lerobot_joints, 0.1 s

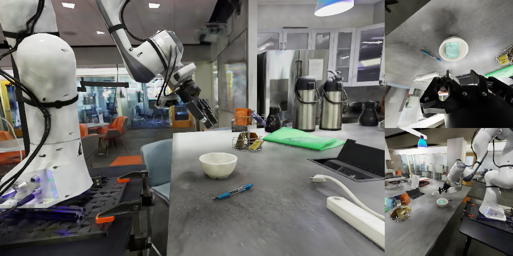R joints 32 -10 -17 -156 -82 154 117, 445 98 180, 53 -25 -81, 47 88 3, 68. Camera 282 -565 276, 14 98 -16, 99 -15 -4
{"j1.pos": 32.1, "j2.pos": -10.3, "j3.pos": -16.6, "j4.pos": -156.5, "j5.pos": -82.4, "j6.pos": 154.4, "j7.pos": 117.4, "grip.pos": 77}

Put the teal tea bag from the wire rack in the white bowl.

{"j1.pos": 32.6, "j2.pos": -10.7, "j3.pos": -16.5, "j4.pos": -156.9, "j5.pos": -80.2, "j6.pos": 153.0, "j7.pos": 115.4, "grip.pos": 77}
